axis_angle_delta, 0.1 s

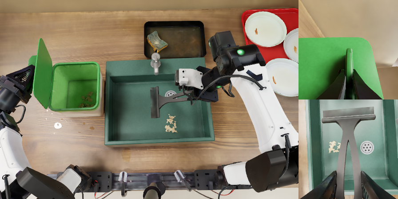R 268 -126 208, -4 43 -90, 100 -4 -6, 31. L 329 360 285, 88 -46 -11, 2 -20 98, 9. Camera 30 4 900, 31 1 -95, -2 -100 -1

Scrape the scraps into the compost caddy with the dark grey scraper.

right position: -2.0 -6.7 -0.8; rotation: -0.81 -0.42 0.41 8.2; gripper: 0.0
left position: 0.0 0.0 0.0; gripper: 0.0
